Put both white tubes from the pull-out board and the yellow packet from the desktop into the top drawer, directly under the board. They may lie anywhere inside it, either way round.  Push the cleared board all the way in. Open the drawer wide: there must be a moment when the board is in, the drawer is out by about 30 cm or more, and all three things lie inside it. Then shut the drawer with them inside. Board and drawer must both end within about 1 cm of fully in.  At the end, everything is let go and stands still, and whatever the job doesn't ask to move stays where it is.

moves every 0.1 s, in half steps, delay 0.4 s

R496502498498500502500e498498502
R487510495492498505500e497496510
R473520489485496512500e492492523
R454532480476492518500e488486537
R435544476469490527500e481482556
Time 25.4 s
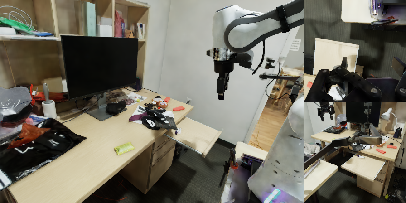C524 R586562418530595506452521414088e641464325

R419550476461488532500e473476571
R407554479458488538500e462474584
R398554486456490543500e449474595
R393554496458492546500e438474605
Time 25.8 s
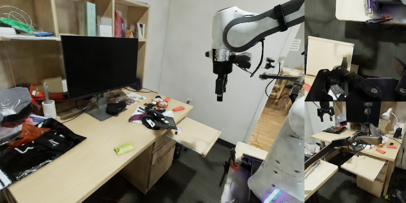C524 R584564416526596502453515413088e640463326

R393554511460496546500e426478610
R394556526466500548500e417482613
R402560548474506547500e404488612
R414566569482512544500e396494607
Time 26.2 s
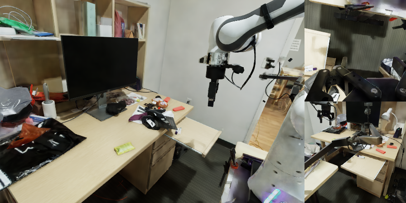C524 R570573410505598481458485411088e637460336

R430574589492516539500e387502601
R448580610503518532500e381510594
R468584626512522525500e376516585
R490584640522522518500e375522575
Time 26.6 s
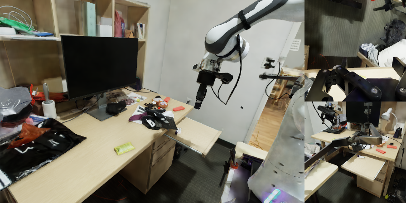C524 R557580410482592466464461415088e629458348

R512584647529524511500e376528566
R533578655535524505500e377534556
R552568658542522498500e378538542
R562554657545518490500e381540532
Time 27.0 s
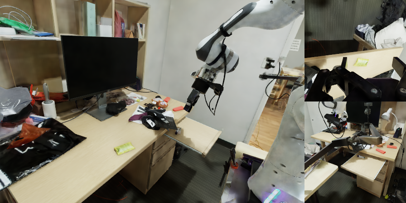C524 R548591424458585468463452420088e614458361

R571542650547516485500e388542523
R572528640546514481500e395542514
R573516626542512480500e406540509
R567506610538510480500e416538504
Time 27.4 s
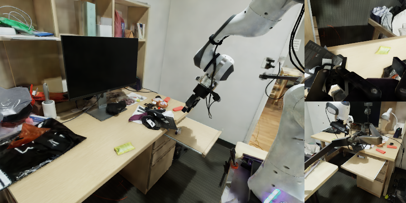C524 R553602444451586488454463419088e599462369

R557500593534506481500e430534501
R545496574528504483500e442528500
R531494553521502486500e458522498
R518494536513502491500e472514497
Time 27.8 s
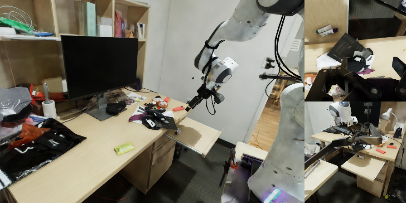C524 R564606462456589511445483418088e587466371

R509494525510500495500
R506494518508500497500
R504494516506500497500
R503494514
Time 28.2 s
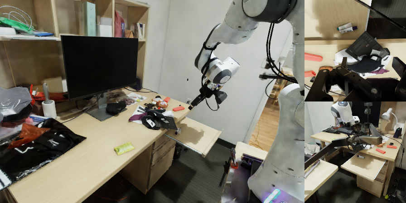C524 R570606470462590522442495418088e581470372

R503494514
R501494512
R501496508
R500498504
